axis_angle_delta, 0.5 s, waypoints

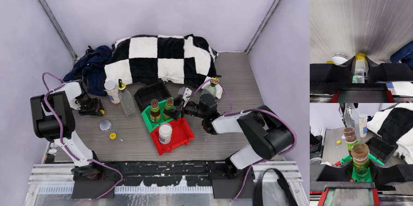R 277 -28 120, 35 93 -11, 93 -36 -4, 48. L 307 330 19, 0 0 -100, 100 7 0, 32. Camera -114 15 854, 49 2 -87, -1 -100 -3

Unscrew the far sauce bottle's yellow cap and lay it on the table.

right position: -0.1 0.0 -0.8; rotation: -0.93 0.31 0.21 0.6; gripper: 2.9
left position: 0.0 -0.1 0.0; rotation: -0.65 -0.52 -0.55 0.6; gripper: 1.5
